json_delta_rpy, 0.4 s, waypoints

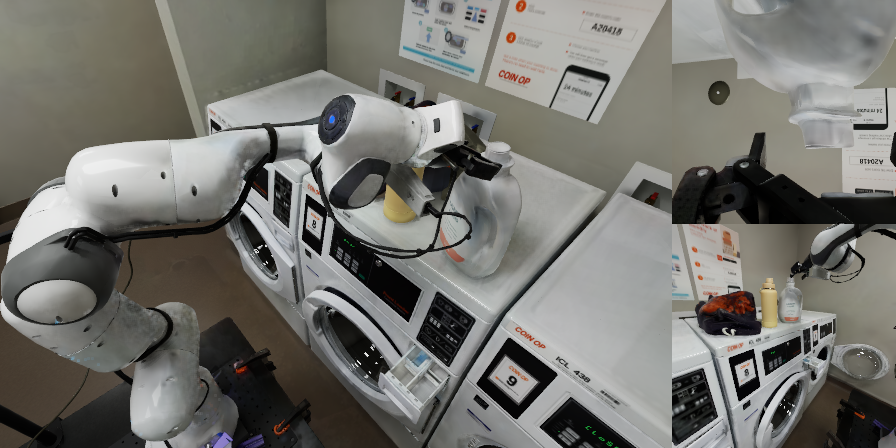R 627 -190 295, 86 -27 -43, 29 96 -1, 83. Camera 40 -434 663, 48 54 -69, 75 -66 0

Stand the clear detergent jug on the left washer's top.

{"arm": {"position": {"x": 64.4, "y": -14.3, "z": -32.2}, "rotation": {"roll": 0.3, "pitch": -0.3, "yaw": 0.0}}}
